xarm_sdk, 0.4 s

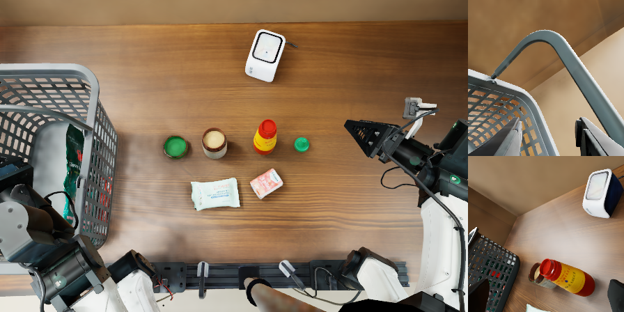R 299 -230 257, 67 70 -26, 32 -58 -75, 90. L 186 439 399, 65 76 0, 48 -41 77, 36. Camera 27 34 908, 31 0 -95, -1 -100 0
right.set_servo_cartesian([299.5, -229.7, 257.3, -109.2, -37.4, -31.7])
right.set_gripper_position(744)
left.set_servo_cartesian([186.0, 438.9, 399.4, 89.7, -39.5, 139.9])
left.set_gripper_position(293)

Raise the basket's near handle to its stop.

right.set_gripper_position(739)
left.set_servo_cartesian([162.5, 466.2, 413.1, 110.8, -41.3, 128.3])
left.set_gripper_position(299)
